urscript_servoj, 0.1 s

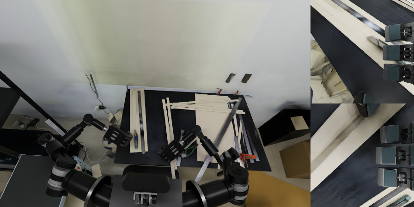R joints 137 -55 -137 -62 120 97 -123, 290 -140 28, 47 11 -88, 13 -99 -5, 22, tips -112 -67 130, -100 -100 126, -72 -113 125, -49 -131 118. L joints -112 -27 -58 87 -130 -82 -57, 359 258 86, 49 7 -87, 16 -99 2, 43, tips -110 65 132, -108 113 133, -85 132 132, -62 152 125. Camera -87 -24 1340, 54 1 -84, 5 -100 2
servoj([2.3917, -0.9670, -2.3871, -1.0763, 2.0885, 1.6843, -2.1429]) # right
rq_move(205) # right
set_thumb([-0.112, -0.067, 0.130]) # right
set_index([-0.100, -0.100, 0.126]) # right
set_middle([-0.072, -0.113, 0.125]) # right
set_ring([-0.049, -0.131, 0.118]) # right
servoj([-1.9565, -0.4782, -1.0135, 1.5193, -2.2629, -1.4308, -0.9967]) # left
rq_move(160) # left
set_thumb([-0.110, 0.065, 0.132]) # left
set_index([-0.108, 0.113, 0.133]) # left
set_middle([-0.085, 0.132, 0.132]) # left
set_ring([-0.062, 0.152, 0.125]) # left

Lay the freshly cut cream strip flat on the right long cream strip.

servoj([2.4132, -0.9698, -2.3914, -1.0343, 2.0924, 1.7016, -2.1596]) # right
rq_move(206) # right
set_thumb([-0.111, -0.066, 0.131]) # right
set_index([-0.099, -0.099, 0.127]) # right
set_ring([-0.049, -0.131, 0.117]) # right
rq_move(161) # left
set_thumb([-0.110, 0.065, 0.131]) # left
set_middle([-0.085, 0.133, 0.132]) # left
set_ring([-0.063, 0.152, 0.125]) # left
